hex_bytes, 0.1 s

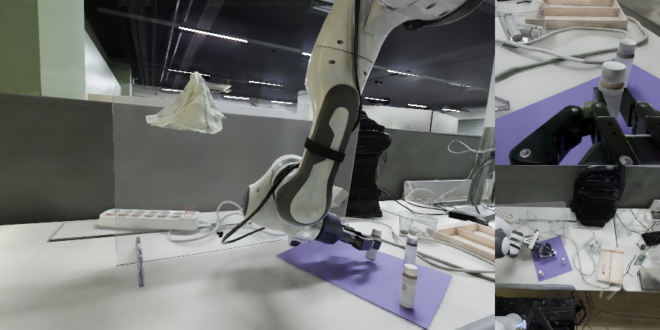R 327 240 596, 94 29 15, 17 -1 -99, 22. Camera 297, 1 10 99, 100 -5 0

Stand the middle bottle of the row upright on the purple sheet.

7E3802808800800800FFF
